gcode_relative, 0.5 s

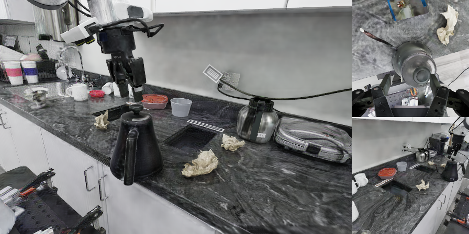R 328 -128 208, 14 -13 -98, -25 -96 9, 70. Camera 10 -465 335, 80 48 -36, 54 -84 7

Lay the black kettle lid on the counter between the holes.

G91 G1 X-1.4 Y-15.9 Z0.5 A1.6 B-3.1 C0.0 S70.8
